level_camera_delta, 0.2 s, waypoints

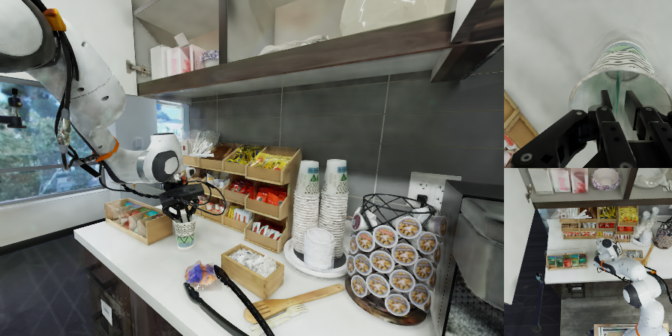R -247 338 738, 10 96 24, -89 20 -41, 21. Camera 435, 0 16 99, 100 -2 0

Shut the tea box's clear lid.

R498460498501502500499
